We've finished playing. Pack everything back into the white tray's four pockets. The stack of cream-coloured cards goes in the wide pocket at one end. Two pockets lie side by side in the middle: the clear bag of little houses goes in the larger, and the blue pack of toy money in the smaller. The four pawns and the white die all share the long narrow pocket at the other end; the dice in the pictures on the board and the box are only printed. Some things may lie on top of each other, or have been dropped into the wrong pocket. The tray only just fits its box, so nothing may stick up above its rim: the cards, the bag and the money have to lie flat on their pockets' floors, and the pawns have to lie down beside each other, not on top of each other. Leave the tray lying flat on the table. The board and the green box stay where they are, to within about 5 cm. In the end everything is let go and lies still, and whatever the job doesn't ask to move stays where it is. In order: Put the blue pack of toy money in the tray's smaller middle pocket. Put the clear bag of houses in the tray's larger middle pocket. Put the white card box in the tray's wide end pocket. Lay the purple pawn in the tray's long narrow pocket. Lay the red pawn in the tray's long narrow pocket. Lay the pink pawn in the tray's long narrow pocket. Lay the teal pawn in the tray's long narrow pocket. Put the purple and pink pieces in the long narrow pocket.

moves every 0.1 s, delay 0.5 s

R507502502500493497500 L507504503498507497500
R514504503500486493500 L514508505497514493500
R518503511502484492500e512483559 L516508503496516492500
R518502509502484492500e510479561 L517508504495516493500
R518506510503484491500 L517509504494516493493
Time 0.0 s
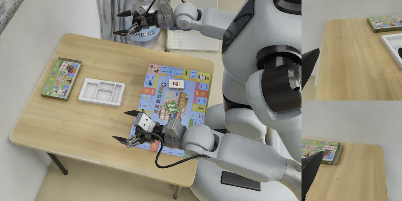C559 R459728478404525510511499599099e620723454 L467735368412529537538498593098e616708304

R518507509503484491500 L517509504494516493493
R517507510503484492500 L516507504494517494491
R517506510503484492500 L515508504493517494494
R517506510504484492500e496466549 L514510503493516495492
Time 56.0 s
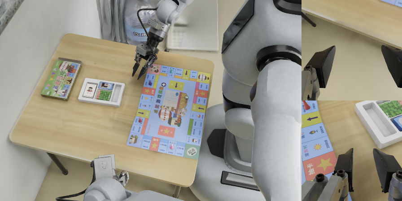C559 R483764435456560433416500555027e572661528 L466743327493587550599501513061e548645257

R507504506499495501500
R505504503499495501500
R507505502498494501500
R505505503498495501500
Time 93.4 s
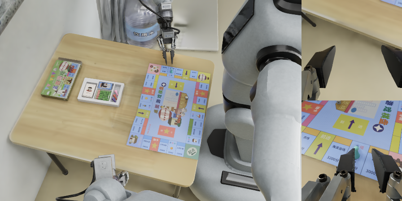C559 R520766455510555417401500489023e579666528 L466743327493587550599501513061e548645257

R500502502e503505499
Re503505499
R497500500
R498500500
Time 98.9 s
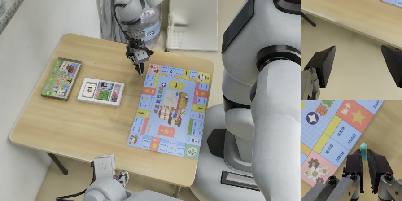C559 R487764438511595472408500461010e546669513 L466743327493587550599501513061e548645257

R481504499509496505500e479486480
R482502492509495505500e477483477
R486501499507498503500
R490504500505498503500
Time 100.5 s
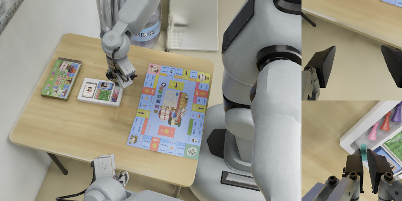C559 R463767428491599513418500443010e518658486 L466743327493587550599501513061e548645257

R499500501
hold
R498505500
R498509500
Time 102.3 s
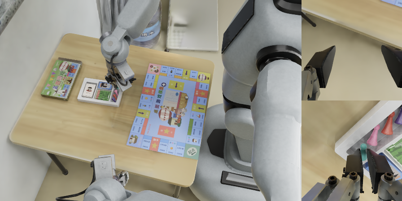C559 R462773429490599514418500443010e517660484 L466743327493587550599501513061e548645257

hold
hold
hold
hold
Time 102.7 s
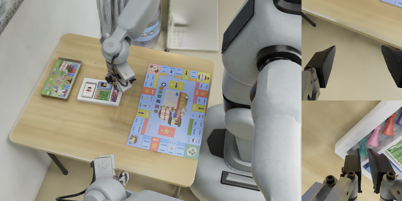C559 R462774429489598515418500442013e517660484 L466743327493587550599501513061e548645257

hold
R504488500498501499500
R508475499497502498500
R519476499494504497500
R530485496491506495500
R535492497491506494500
R535495496491505494506
R537498495491505494506
R537500496491506495500
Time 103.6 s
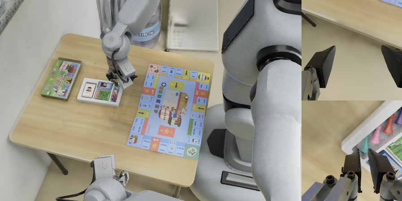C559 R465768429492599511417500444014e519657487 L466743327493587550599501513061e548645257

R537500495490506495500
R537500495490506495500
R536500496490506496500
R537499495490506496506
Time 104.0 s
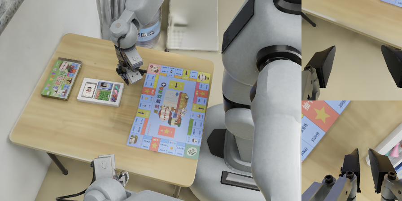C559 R478765427500600499413500451017e525658498 L466743327493587550599501513061e548645257

R538499496490506496506
R537499495490505496500
R537499496489505496500
R537499496489506496500
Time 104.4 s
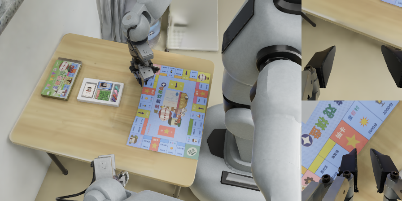C559 R493765425506599485409500459019e536661507 L466743327493587550599501513061e548645257

R537500497490506496500
R537500495490506497500
R534501496490505498500
R530501497492504498500
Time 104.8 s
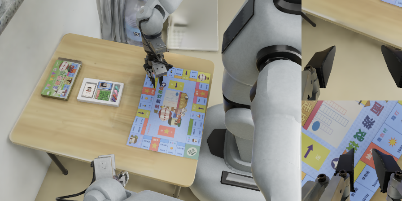C559 R508765424510595470406499467025e549664516 L466743327493587550599501513061e548645257

R523501498494504498500
R514501498496502499500
R511503500497501499500
R511504499496502499500
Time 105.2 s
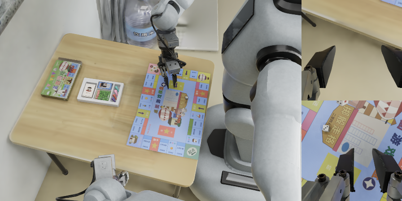C559 R522765422510589456403499476025e563665523 L466743327493587550599501513061e548645257

R512505500497502498500
R510504500498502499500
R507503500498501500500
R509503500497501499500
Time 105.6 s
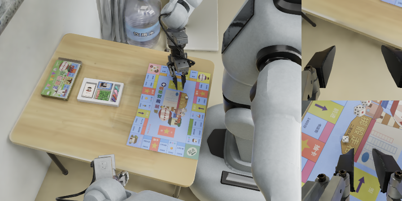C559 R530765421510585448402499480025e572665526 L466743327493587550599501513061e548645257

R508503500497501499500
R508504502498502499500
R504503502
R502502501
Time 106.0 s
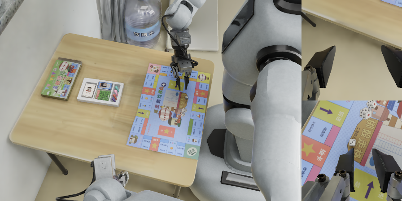C559 R533767420509583445402499482025e575665527 L466743327493587550599501513061e548645257

hold
hold
R501505498
R502510495500502500500
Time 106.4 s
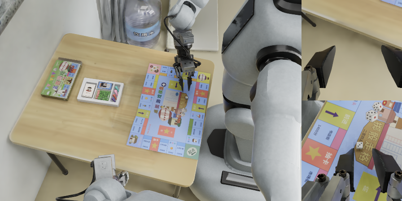C559 R536768420509581442401499484025e577665528 L466743327493587550599501513061e548645257

R502509497
R502508498
R500509497500502500500
R501509497
R502507499
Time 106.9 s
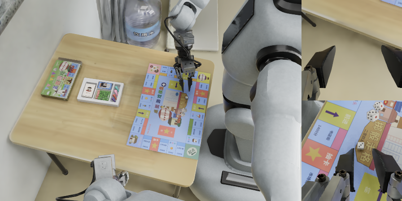C559 R536769419508581441401499485025e578666528 L466743327493587550599501513061e548645257

R500506499
R500507498
R501508498
R500506499
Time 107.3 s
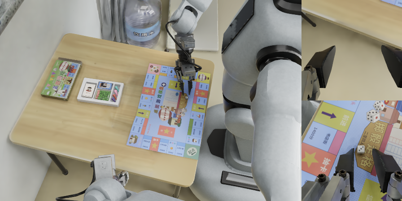C559 R537772418507580441401499487025e577668527 L466743327493587550599501513061e548645257

R500504500
R500503501
R500502501501500500483
R500502501501500500483
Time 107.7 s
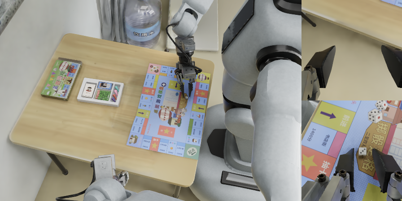C559 R537774416507580441401499487025e576669526 L466743327493587550599501513061e548645257

R500501501500500500489
hold
hold
hold
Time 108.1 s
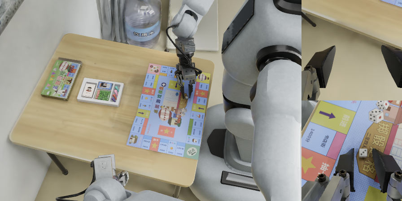C559 R537775416507581441401499487022e575670526 L466743327493587550599501513061e548645257

hold
hold
hold
hold
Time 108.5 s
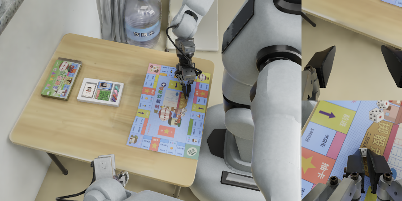C559 R537775416507581441401499487009e575670526 L466743327493587550599501513061e548645257

R500493500
R500485500
R492476500500501500500
R484472500500502500500
R472479503500503501500
R466486505500504501500
R470493506500504501500
R469496506500503501500
R466498506500503500500
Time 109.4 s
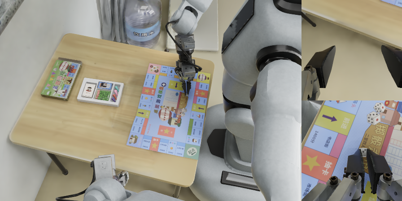C559 R536770417507581442401501489009e576668527 L466743327493587550599501513061e548645257

R467498505500503501500e492508495
R468499506500504501500e493509495
R466500506500505500500
R469499506500504500500
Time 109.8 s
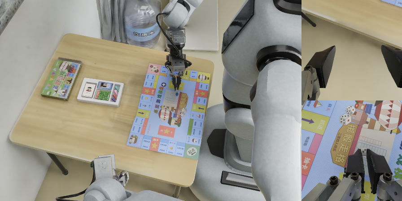C559 R525765419504581441400500494009e574666527 L466743327493587550599501513061e548645257

R468499506500503500500
R465499506500504500500
R467498506500504501500
R468499507500503501500
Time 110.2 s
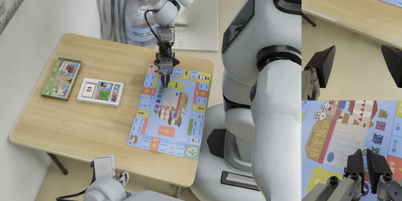C559 R512765421501581441400500498009e570668525 L466743327493587550599501513061e548645257

R466499506500503500500
R468498505500504500500
R467498506500504501500e489509492
R465499507500504500500e488510490
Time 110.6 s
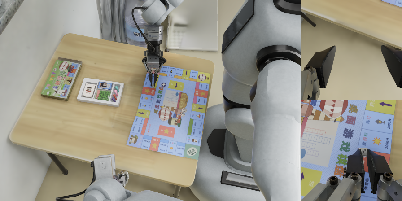C559 R500765424498581441400500504009e565670523 L466743327493587550599501513061e548645257

R469499505500504500500
R472501505500504500500
R474501505500503500500
R476500504
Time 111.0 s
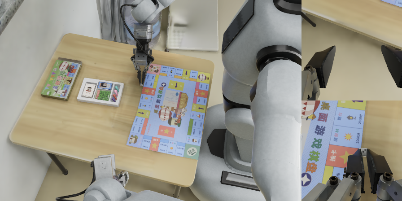C559 R487765427495581441400500508009e560671520 L466743327493587550599501513061e548645257

R480500503500502500500
R488500501
R491501501499501500500
R491501500499501501500
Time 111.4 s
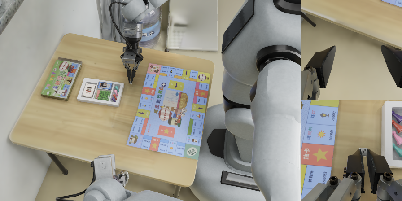C559 R476765429492581442401500513009e555674516 L466743327493587550599501513061e548645257

R490502500
R492502499500501500500
R492502500
R492502500
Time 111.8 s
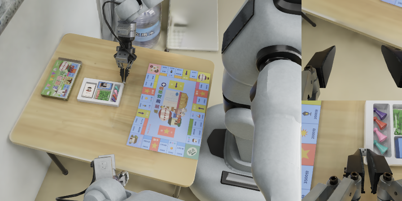C559 R470766431491581442401500516009e551675514 L466743327493587550599501513061e548645257

R492501500500501500500
R494500499
R497499499
R498498498
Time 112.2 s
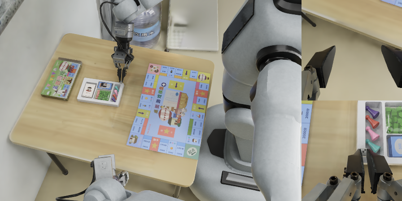C559 R467768431490581442401500517009e550676513 L466743327493587550599501513061e548645257

R498498498
R498498498
R498498498
R499498499
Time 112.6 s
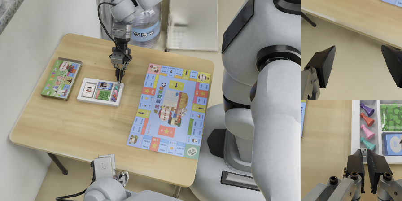C559 R465769432490581442402500518009e549676512 L466743327493587550599501513061e548645257

hold
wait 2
R499502498
R499505497
R499507496
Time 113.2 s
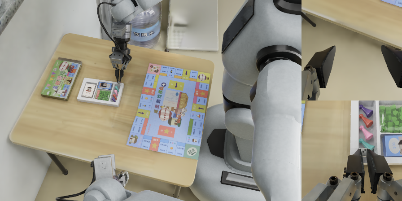C559 R464768431490581442402500518009e548676511 L466743327493587550599501513061e548645257

R500506498
R501506500
R501506501
R501506501
R501504500
R501504500
R502504501
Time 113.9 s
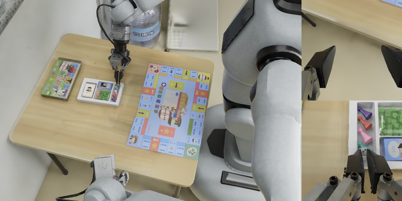C559 R464770430489581442402500518009e548677510 L466743327493587550599501513061e548645257

R502504501500499500504
R502503501
R502503501
R502502500
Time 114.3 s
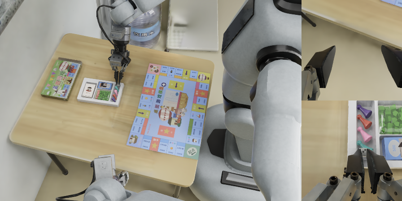C559 R463771430489581442402500518009e547677510 L466743327493587550599501513061e548645257

R502502500
R501502500
hold
hold
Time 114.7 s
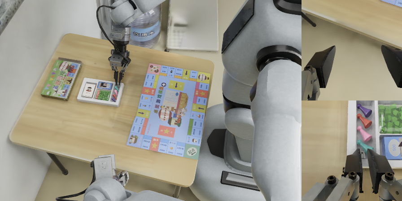C559 R463771430489581442402500518012e547678510 L466743327493587550599501513061e548645257

hold
hold
R500486500500500500507
R499473500500500500507
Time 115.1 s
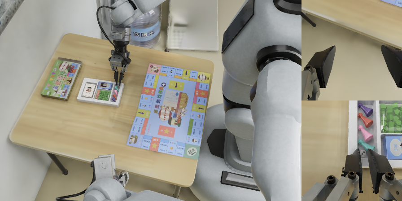C559 R464772430490581442402500517012e547677510 L466743327493587550599501513061e548645257

R487458501499500501540
R478451502499500501540
R465454505500501501540
R457461505500501501540
R459471506500501501540
R463477507500501501526
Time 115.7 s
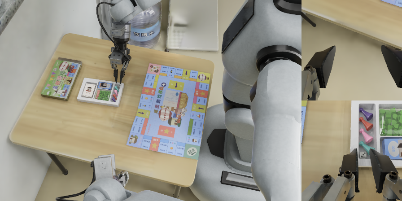C559 R464766430491581442401501517023e547675511 L466743327493587550599501513061e548645257

R478487506500501501512e489499490
R491494503e497503496
hold
hold
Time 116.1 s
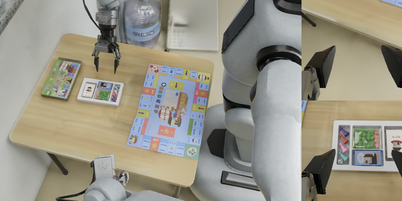C559 R451749431491581442401500517079e540669509 L466743327493587550599501513061e548645257

hold
hold
hold
hold
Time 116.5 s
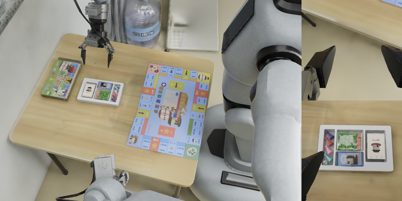C559 R444745433489581442401499517098e536668505 L466743327493587550599501513061e548645257

hold
hold
hold
hold
